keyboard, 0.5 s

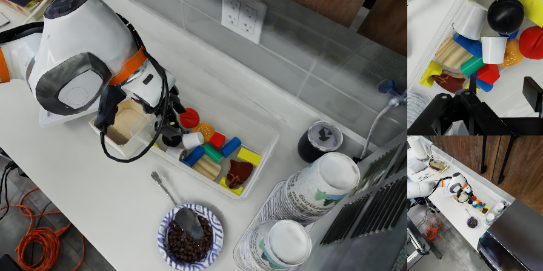R -55 564 327, 38 92 -1, -4 3 100, 57. Camera 707, 0 89 46, 100 0 0

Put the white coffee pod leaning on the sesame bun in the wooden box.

> d25 f61 i1 q1
